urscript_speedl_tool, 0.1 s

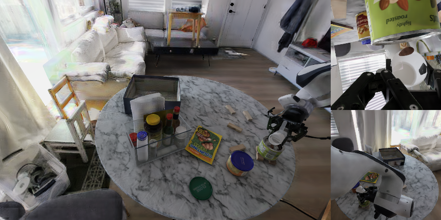R 477 474 430, -70 35 -63, 61 -15 -77, 46. Camera 604, 4 63 78, 100 -6 0

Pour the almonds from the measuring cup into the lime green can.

speedl(in_tool([0.005, 0.000, -0.012, -0.06, -0.40, -0.06]), a=5)
rq_move(236)
